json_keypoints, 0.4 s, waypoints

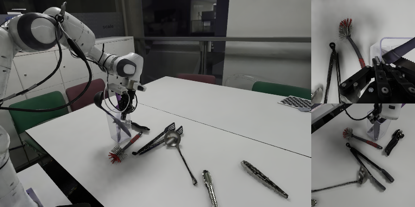R 562 95 152, -35 7 -93, 9 99 4, 4. Camera 27 -664 627, 66 63 -41, 67 -74 -6
{"arm": {"points": [604.1, 86.8, 264.2, 560.6, 83.5, 151.8, 562.8, 107.1, 152.8]}}

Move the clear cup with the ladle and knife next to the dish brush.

{"arm": {"points": [610.2, 88.2, 256.8, 568.3, 87.2, 144.0, 570.2, 107.1, 144.9]}}
